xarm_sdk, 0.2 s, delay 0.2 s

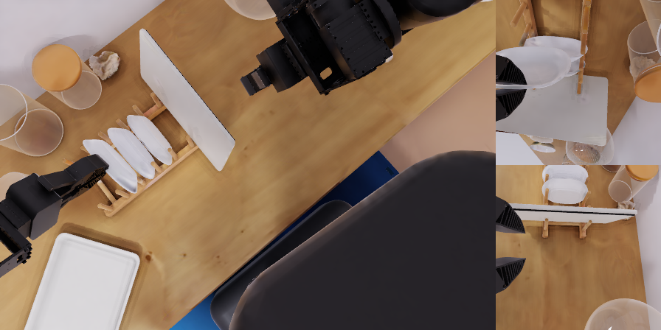R 326 -134 241, 31 21 -93, -1 -98 -22, 27. L 389 139 179, 11 -78 -61, 9 -61 79, 4. Camera 159 24 887, 12 -9 -99, -63 -78 0
right.set_servo_cartesian([326.2, -134.1, 240.9, -166.6, -17.3, -4.4])
right.set_gripper_position(247)
left.set_servo_cartesian([388.8, 139.5, 178.6, 127.9, 0.0, 8.0])
left.set_gripper_position(38)

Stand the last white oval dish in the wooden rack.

right.set_servo_cartesian([326.2, -134.0, 240.9, -166.7, -17.3, -4.4])
right.set_gripper_position(251)
left.set_servo_cartesian([402.8, 147.9, 178.4, 125.4, -2.2, 5.3])
left.set_gripper_position(0)
